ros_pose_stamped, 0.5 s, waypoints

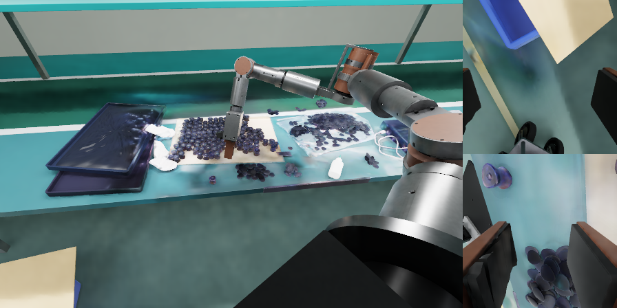R 594 -366 66, -27 38 -89, 65 -61 -46, 31. L 563 459 -35, 24 2 -97, 64 -76 15, 72. Base. Head -35 43. Camera 138 -45 582, 59 -43 -68, -58 -81 0
right_pose: {position: {x: 0.5935, y: -0.3665, z: 0.0656}, orientation: {x: -0.896, y: -0.375, z: 0.050, w: 0.234}}
right_gripper: {position: 0.0309}
left_pose: {position: {x: 0.5633, y: 0.4591, z: -0.0345}, orientation: {x: 0.930, y: 0.348, z: 0.115, w: 0.035}}
left_gripper: {position: 0.0718}
base: {forward: 0.0000, left: 0.0000, turn_left: 0.000}
head: {pan: -0.619, tilt: 0.749}

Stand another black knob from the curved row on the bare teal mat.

right_pose: {position: {x: 0.5941, y: -0.4150, z: 0.0642}, orientation: {x: -0.976, y: -0.158, z: 0.066, w: 0.134}}
right_gripper: {position: 0.0307}
left_pose: {position: {x: 0.5633, y: 0.4591, z: -0.0347}, orientation: {x: 0.930, y: 0.348, z: 0.115, w: 0.035}}
head: {pan: -0.616, tilt: 0.750}
